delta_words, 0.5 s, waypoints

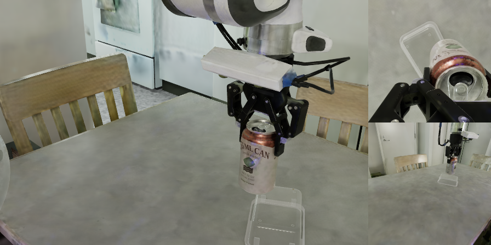R 132 364 684, -1 100 0, -74 -1 67, 67. Camera 538, 0 43 90, 100 0 0

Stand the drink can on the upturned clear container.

R right 36 down 21 near 3 cw 1 tipright 1 open 1
